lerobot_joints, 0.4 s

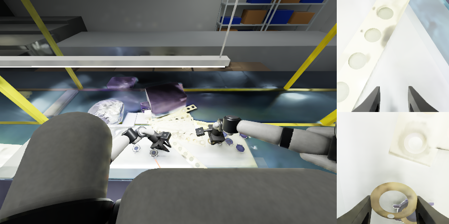R joints -28 51 -59 -108 -26 43 -59, 430 -193 66, 1 0 -100, 100 1 1, 40. L joints -3 37 -26 -90 -12 -19 -77, 387 61 51, -29 -71 -64, -92 40 -3, 25. Torso joints 706. Base. Camera 63 59 685, 70 1 -72, 0 -100 -1
{"right_j1.pos": -27.9, "right_j2.pos": 51.2, "right_j3.pos": -58.8, "right_j4.pos": -108.0, "right_j5.pos": -26.2, "right_j6.pos": 42.8, "right_j7.pos": -59.3, "right_grip.pos": 45, "left_j1.pos": -3.2, "left_j2.pos": 36.7, "left_j3.pos": -26.4, "left_j4.pos": -90.4, "left_j5.pos": -12.3, "left_j6.pos": -19.4, "left_j7.pos": -77.3, "left_grip.pos": 28, "t1.pos": 706.3, "forward.pos": 0.0, "left.pos": 0.0, "turn_left.pos": 0.0}

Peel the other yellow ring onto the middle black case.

{"right_j1.pos": -24.4, "right_j2.pos": 53.2, "right_j3.pos": -50.0, "right_j4.pos": -105.7, "right_j5.pos": -17.9, "right_j6.pos": 49.1, "right_j7.pos": -56.4, "right_grip.pos": 40, "left_j1.pos": -5.9, "left_j2.pos": 41.1, "left_j3.pos": -29.3, "left_j4.pos": -91.9, "left_j5.pos": -15.9, "left_j6.pos": -28.1, "left_j7.pos": -84.1, "left_grip.pos": 29, "t1.pos": 706.3, "forward.pos": 0.0, "left.pos": 0.0, "turn_left.pos": 0.0}
